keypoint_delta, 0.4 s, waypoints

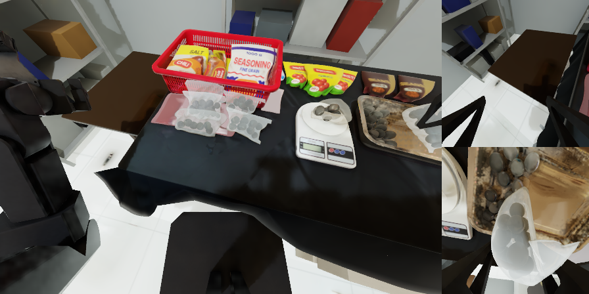R 530 267 221, 0 100 0, 100 0 -1, 63. L -395 233 282, -38 54 75, 93 18 33, 99. Base. Camera 380, 0 86 51, 100 0 0

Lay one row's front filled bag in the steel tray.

R557500506542501507459501498 L500500500 B500500500
